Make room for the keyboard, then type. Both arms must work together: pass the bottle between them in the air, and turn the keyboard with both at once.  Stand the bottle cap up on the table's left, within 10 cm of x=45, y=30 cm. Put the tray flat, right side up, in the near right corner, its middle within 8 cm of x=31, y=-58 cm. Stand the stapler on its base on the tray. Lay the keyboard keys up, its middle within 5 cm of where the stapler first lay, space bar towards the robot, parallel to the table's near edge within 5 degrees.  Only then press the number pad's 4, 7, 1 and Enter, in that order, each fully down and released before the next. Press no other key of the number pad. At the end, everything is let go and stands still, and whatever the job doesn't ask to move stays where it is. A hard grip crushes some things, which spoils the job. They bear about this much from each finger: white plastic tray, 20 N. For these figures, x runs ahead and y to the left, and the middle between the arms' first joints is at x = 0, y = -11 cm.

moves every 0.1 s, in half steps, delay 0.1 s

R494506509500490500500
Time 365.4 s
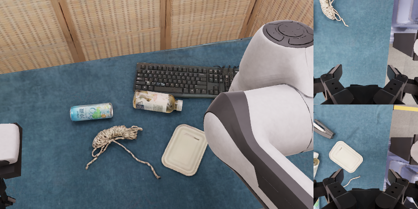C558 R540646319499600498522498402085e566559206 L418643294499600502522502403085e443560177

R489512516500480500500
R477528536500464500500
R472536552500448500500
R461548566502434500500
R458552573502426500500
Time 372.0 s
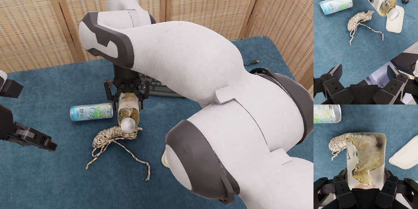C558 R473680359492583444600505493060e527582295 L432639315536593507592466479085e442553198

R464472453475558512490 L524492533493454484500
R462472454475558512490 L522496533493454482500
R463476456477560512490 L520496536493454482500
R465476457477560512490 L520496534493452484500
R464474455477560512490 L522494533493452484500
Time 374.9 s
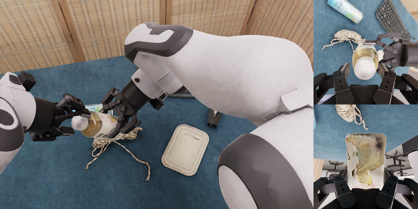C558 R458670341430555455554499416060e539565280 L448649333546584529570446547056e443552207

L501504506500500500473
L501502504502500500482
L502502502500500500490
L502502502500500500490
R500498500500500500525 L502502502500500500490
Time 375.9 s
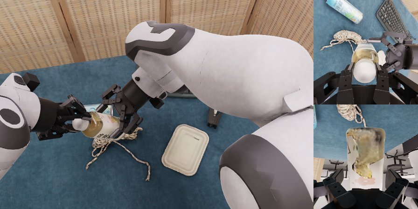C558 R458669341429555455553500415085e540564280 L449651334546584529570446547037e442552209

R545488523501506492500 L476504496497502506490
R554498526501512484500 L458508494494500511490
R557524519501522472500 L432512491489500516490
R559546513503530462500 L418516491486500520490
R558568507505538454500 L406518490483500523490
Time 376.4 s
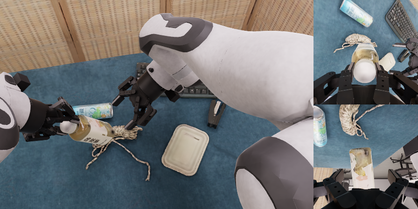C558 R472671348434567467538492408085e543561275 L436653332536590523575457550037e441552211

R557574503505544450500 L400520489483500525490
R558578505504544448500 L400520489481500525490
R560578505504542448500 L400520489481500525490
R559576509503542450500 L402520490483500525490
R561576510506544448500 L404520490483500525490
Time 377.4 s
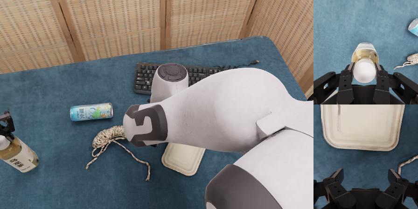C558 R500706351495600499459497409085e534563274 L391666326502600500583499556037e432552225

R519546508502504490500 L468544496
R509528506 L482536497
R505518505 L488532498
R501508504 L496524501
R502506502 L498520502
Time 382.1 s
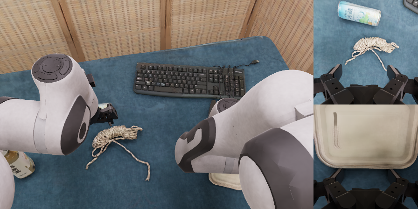C558 R543720335501600500473501404085e545562277 L456672341502599515596494528085e440553230

R537496489500494500500 L565520512508518500500
R535496488500494500500 L565520512508518501500
R535496488500494500500 L567520513510518502500
R537498487500494500500 L567518513510518502500
R537498487 L567520511508518500500
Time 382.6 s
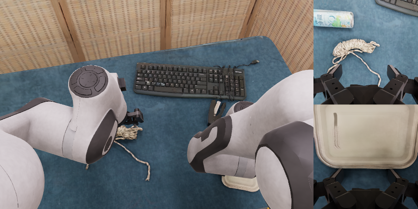C558 R552719333501600500478501402085e549561277 L471675344504597523599493512085e441554234

R535498488500494500500 L566518515508518500500
R534498490500494500500 L566518515510518500500
R536498491500494500500 L569520513510518500500
R536498491 L567520511510518500500
R537498489500496500500 L565520512510518502500
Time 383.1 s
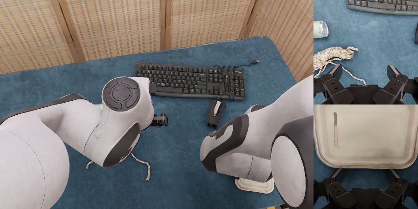C558 R563720330501600500483500402085e554560277 L491679347509595531599493493085e442557243

R535498488500494500500 L567520513508518501500
R534496490500494500500 L569518513508518500500
R536496493500494502500 L566518515510518500500
R536498493500494502500 L565520512510518500500
R536498493500494500500 L569520511508518500500
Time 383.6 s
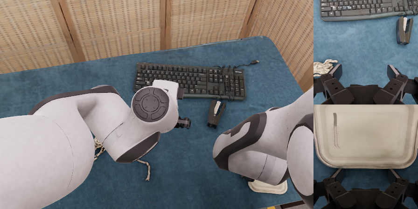C558 R572719328501600500487500401085e558560276 L507682350514592537597494477085e444561251

R532498494 L569518513508518500500
R523498494500496500500 L566518515510518502500
R520496494 L567520513510518500500
R502486498 L569522513510518500500
R488474500 L564524514508516500500
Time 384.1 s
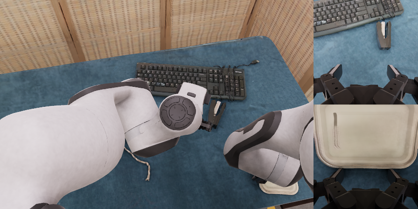C558 R579719327501600501491501400085e561559273 L526686354521588542591498459085e452569260

R492448499 L560532517506512501500
R505432495 L555540521504508501500
R542414496 L548550525
R564408496 L544554527
R580412497 L542552526
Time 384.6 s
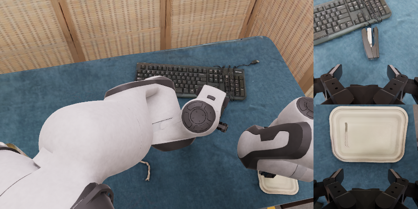C558 R585701328500600501491501400085e564554256 L540695360523587544589500454085e461578268

R576418498 L540548524
R549446499 L531536518
R529468497 L520528512
R507492497 L507514503
R503498496 L502508498
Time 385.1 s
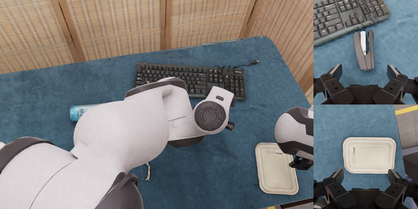C558 R597688328500600501490501400085e567552242 L546702364523587544589500454085e466586273

L501508494
L501508494
L501508494
L501506496
hold
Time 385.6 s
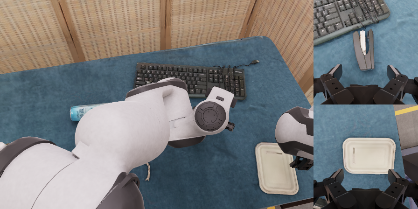C558 R597688328501600500491501400085e567552242 L546703364523587544589500454085e466587273

hold
hold
hold
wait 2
L503508507500500500485
L506516513500500500485
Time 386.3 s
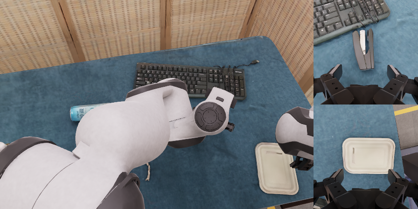C558 R597688328501600500491500400085e567552242 L546703364523587544589500454083e466588273

L512532523500500500489
L515540527
L513540527
L512534523
L507520516500502500460
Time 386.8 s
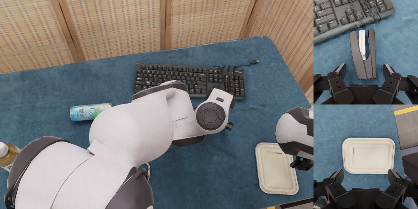C558 R597688328501600500491500400085e567552242 L549713370523587544589500454070e469596278

L506510509500502500460
L501502504500500500464
L500498502500500500473
L500500500500500500482
L500500500500500500489
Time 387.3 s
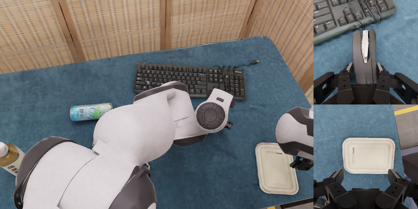C558 R597688328501600500491500400085e567552242 L550714371524587544588500453041e470598279

L500500500500500500489
L498490500500500500489
L496480497
R497498506 L493460495500504500490
R492496509497500504500 L491446492502508502490
R477486526490504510500 L482442488506520509490
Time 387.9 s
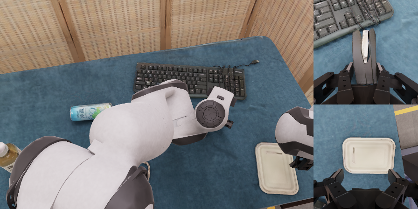C558 R597688328500600500491500400085e567552243 L549709370524587544587500451041e468595278

R466476540483506517500 L476444485512532512490
R446464569473508525500 L470454484515546517490
R434458581466512530500 L464460487519556520490
R425452594463512536500 L462466487521558520490
R425448596463512536500 L464464485521560520490
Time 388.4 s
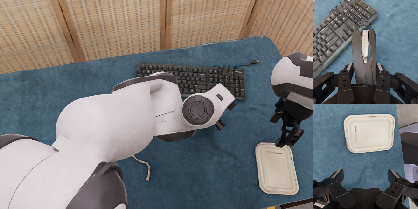C558 R581678344477595477484473405085e564556262 L541696367530584546555524420041e458584274

R426448592462512538500 L465464483522558523490
R424448591463512536500 L466462487523558521490
R424452590465512536500 L466464485521560520490
R424452588465512534500 L464466485520560522490
R429468564472510529500 L460466486520560522490
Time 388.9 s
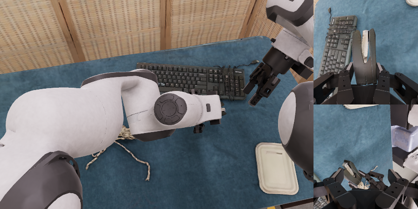C558 R561665366446570453487438422085e562570290 L532688364538581544498548412041e444579273

R435486545479508523500 L465464483520560522490
R436514506487506514500 L468462484521558520490
R440528485494502509500 L466466487521558520490
R448538472 L474474487515548517490
R455536471 L479476490512540514490
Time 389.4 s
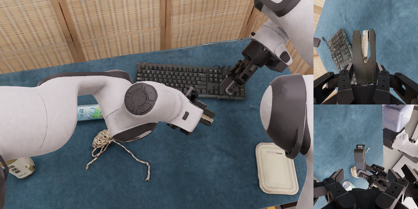C558 R546669367438558448492429430085e562578299 L523680361544582538447558438041e426578272

R470524478 L489484494508526510490
R478516486 L495488495503512505490
R489506496 L500494498502506502490
R494502501 L502494498
R497500504
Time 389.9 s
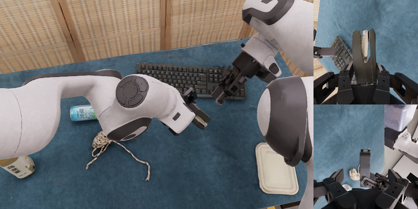C558 R541672364438559448491429430085e559575297 L521678360544582536437557447041e419579271

R497500504
R497500504
R497500504
hold
hold
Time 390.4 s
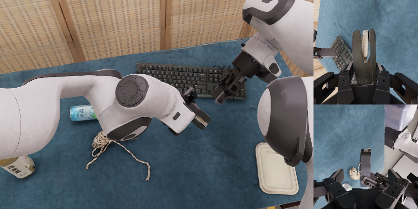C558 R541672364437558449492429430085e559575297 L521677360544582536437557448041e418579271

hold
hold
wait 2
R489510492498502500464
R479518484498502500464
R459536470498502498467
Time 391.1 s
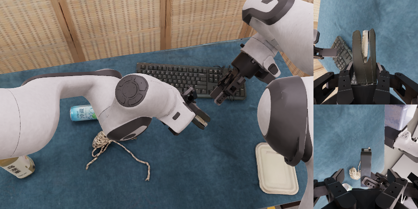C558 R540673363437558449492429430078e559575297 L521677360544582536437557448041e418579271

R448542462498502498476
R449540460498502498484
R460536464500502498493
R476522477502502500467
R485512485502500500467
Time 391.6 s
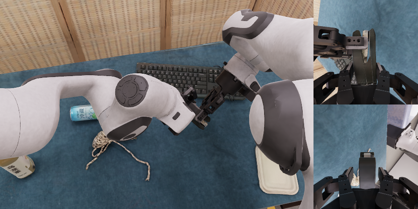C558 R528684354437558449490428431046e555573295 L521677360544582536437557448041e418579271

R495504495500500500470
R498500498500500498479
R502500500500500498487
R502500500500500498489
R502502500500500498489
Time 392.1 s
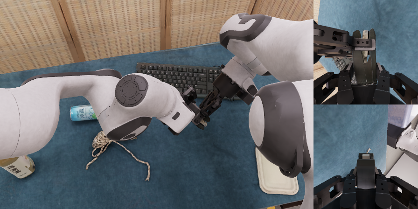C558 R527684354436557448491428431027e555573295 L521677360544582536436557448041e418579271

R502502500500500498489
L500500498500500498527
L500500498500500500527
L496498497500500500526
R499496496 L492498499500500502517
R498496498 L485480493500500500508
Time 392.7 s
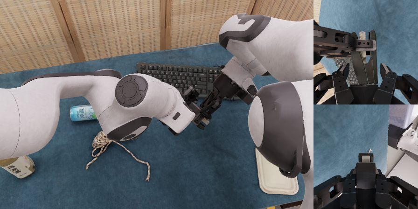C558 R528685354437558449490428431027e555573294 L521677360545582536437557448068e417578270

L478468486
R507498495500506498490 L461462489500496502492
R516502493499510494490 L454466497500492502492
R536506482501520484490 L449486525500484502487
R548510474502526476490 L445506545498480500492
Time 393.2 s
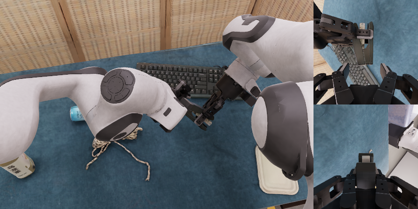C558 R531685353436561453481428433027e556569290 L512668360542582539440557444057e414574265

R564512461504536466490 L444528569498476500487
R571512456503540464490 L446540583500472500492
R576516455503542462490 L448548592500470502487
R575516457501542462490 L450546590500472502492
R577516458501542462490 L446546590500472502487
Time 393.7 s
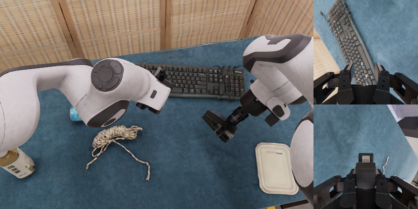C558 R549688344445580475440441445027e559559274 L498676378532583546455556430038e418577269

R575514457501540462490 L440546591502472502492
R577514458503540460490 L445546589502472502487
R577514458503542460490 L448544590500472502492
R577514458501542462490 L444546591500470502487
R581514456501540462490 L442544593500470502492
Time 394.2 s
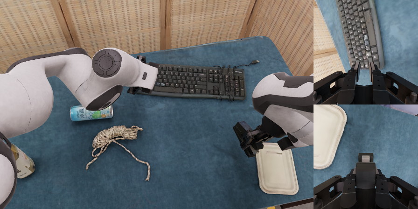C558 R570692334470595493408470477027e564553255 L483688400518584552475555420018e424588280

R580514462501538464490 L448540584500474502493
R574516461502536466490 L453536577500476502500
R567524466501526474490 L465528556500482502500
R562528471502518480490 L476522542500488502500
R548530481500510490490 L490510521500494502500
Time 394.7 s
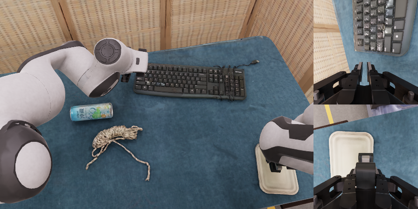C558 R590697324497600499400497507027e566552247 L471697419506584554492554416010e428601288

R539530487501502494490 L494504511
R523522494
R517514497
R506506499 L496502501
L498502500
